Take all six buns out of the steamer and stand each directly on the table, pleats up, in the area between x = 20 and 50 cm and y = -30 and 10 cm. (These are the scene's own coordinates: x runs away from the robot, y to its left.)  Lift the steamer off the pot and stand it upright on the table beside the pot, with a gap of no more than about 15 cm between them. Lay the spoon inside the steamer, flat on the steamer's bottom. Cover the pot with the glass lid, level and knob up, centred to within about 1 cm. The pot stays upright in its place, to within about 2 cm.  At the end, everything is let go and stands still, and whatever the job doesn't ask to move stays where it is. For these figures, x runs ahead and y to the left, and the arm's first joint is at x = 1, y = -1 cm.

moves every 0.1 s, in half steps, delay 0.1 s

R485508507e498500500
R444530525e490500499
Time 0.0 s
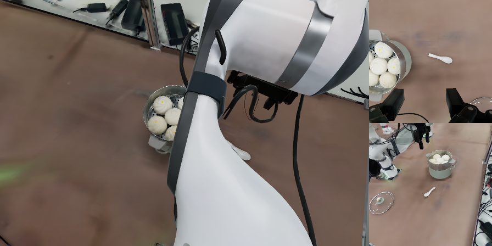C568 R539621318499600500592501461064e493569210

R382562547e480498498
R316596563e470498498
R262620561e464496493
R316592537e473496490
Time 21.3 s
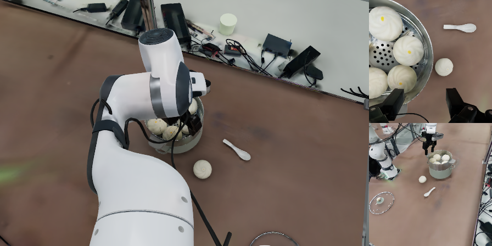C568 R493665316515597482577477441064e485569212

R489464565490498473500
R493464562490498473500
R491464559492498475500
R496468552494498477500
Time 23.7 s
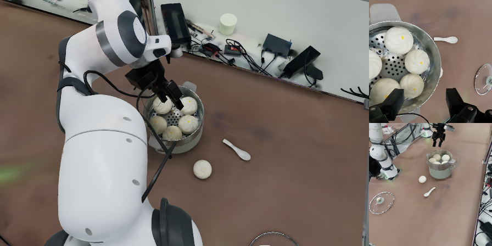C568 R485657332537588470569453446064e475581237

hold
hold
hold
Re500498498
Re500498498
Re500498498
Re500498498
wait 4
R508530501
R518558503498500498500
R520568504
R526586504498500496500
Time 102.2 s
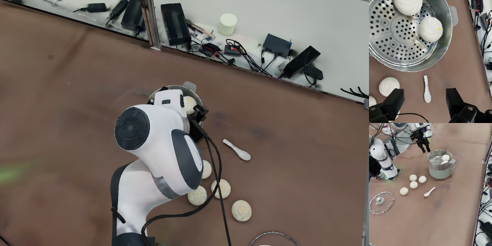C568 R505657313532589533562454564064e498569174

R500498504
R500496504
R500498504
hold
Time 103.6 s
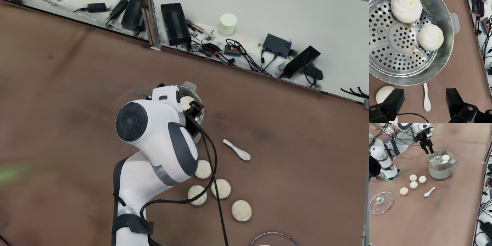C568 R502663321532588535561453564064e495567184

R484560577503502492500
R485560579502500494500
R486554575504500494500
R488556577504500494500
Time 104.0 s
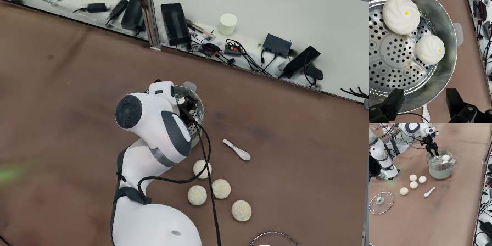C568 R498673331534587535561451563064e489567199

R488556573505500492500
R488552569505500492500
R492538553504500494500
R494530546
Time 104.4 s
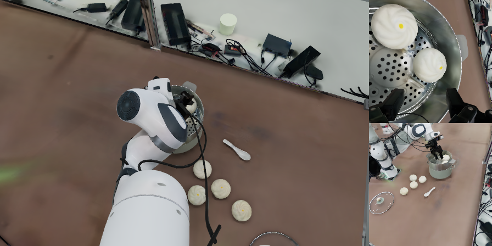C568 R496683341535586536560449562064e484569212

R499522538
R501516532
R502514528
R504512524
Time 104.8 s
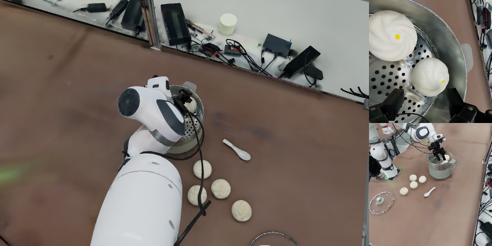C568 R495688346536586537559449562064e482571219

R504508520
R505506518
R505506518
R505506518
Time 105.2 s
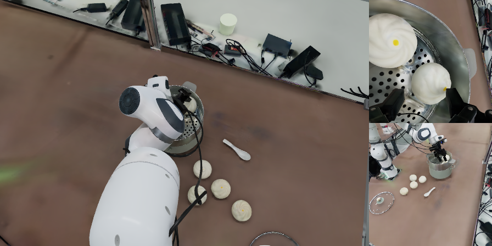C568 R494691348536586537559449562064e480573222

R507502517
R507498513
R507494509
R507490507
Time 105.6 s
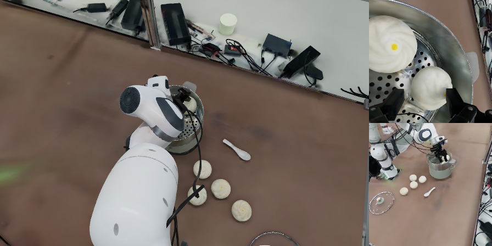C568 R494693349536586537559449562064e480574224

R508488505
R508488505
R508490503
R508492501
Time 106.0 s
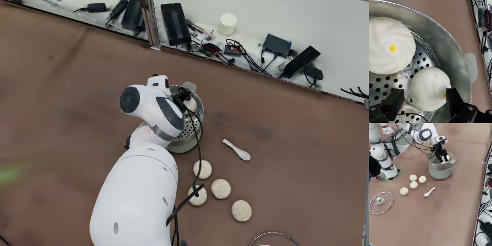C568 R494692350536586537559448562064e480574225

R504494498
R502496498
R498496496
R498498496
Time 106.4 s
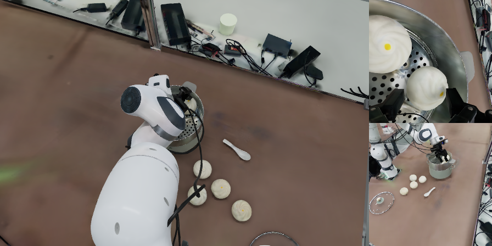C568 R495692351537585538559447562064e480574225

R498498496
R496498496
R496498496
R498498496
R498498496
R500498496
R500498496
R500498496
R500498496
R500500496
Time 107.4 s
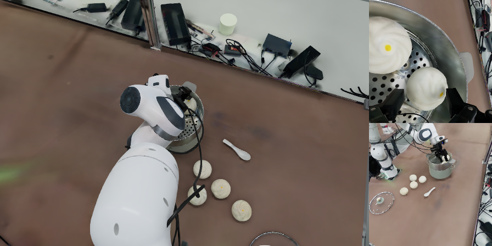C568 R495692351537585538559447561064e480574225

R500502494
R500502494
R500502494
hold
hold
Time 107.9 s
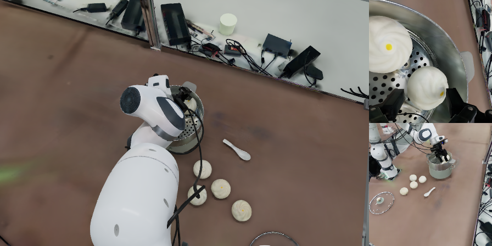C568 R495692350536585538559447562064e480573224

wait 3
R504508504
R507514507
R507514507
R507518511
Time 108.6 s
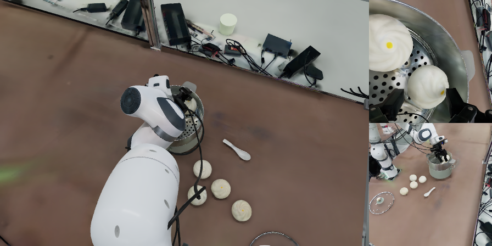C568 R495692350536585538559448561064e480573224

R507522515
R507522517
R506526521
R506530523
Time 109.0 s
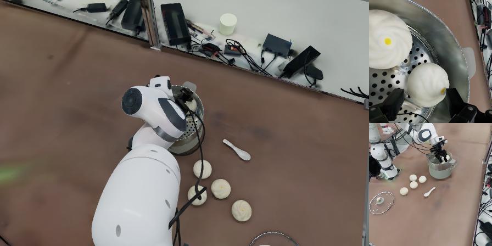C568 R496692349537585537559448561064e480573224

R506530523
R506530525
R504526522
R502520522
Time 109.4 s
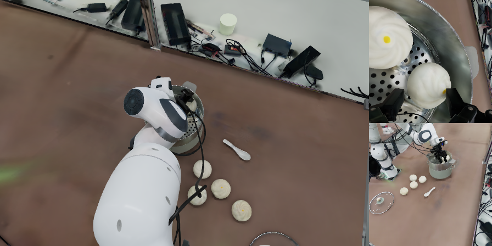C568 R497694349537585537559448562064e480574225

R502518522
R502518522
R502518522
R502516522
